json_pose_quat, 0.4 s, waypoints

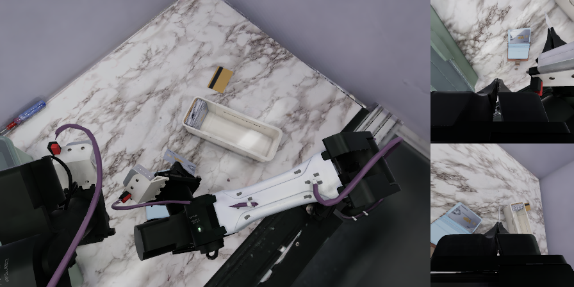R 316 -35 137, 87 -28 -40, 1 -81 58, 0. L 322 130 232, 34 -24 -91, -59 -81 -1, 0. Camera 149 3 752, 21 -22 -95, -72 -69 0
{"right": {"position": [0.316, -0.035, 0.137], "rotation": [0.261, 0.822, 0.160, 0.479], "gripper": 0.000}, "left": {"position": [0.322, 0.130, 0.232], "rotation": [0.061, 0.929, -0.305, 0.201], "gripper": 0.000}}

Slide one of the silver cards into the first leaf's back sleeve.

{"right": {"position": [0.303, 0.033, 0.097], "rotation": [0.322, 0.685, 0.457, 0.467]}, "left": {"position": [0.321, 0.130, 0.232], "rotation": [0.064, 0.930, -0.302, 0.199]}}
